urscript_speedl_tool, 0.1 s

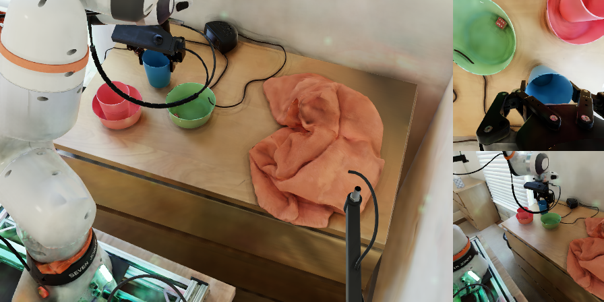R -170 996 999, -2 100 0, -96 -2 29, 76. Camera 1059, 0 80 59, 100 0 0

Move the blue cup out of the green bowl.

speedl(in_tool([-0.003, 0.001, -0.005, 0.02, -0.01, -0.02]), a=5)
rq_move(0)
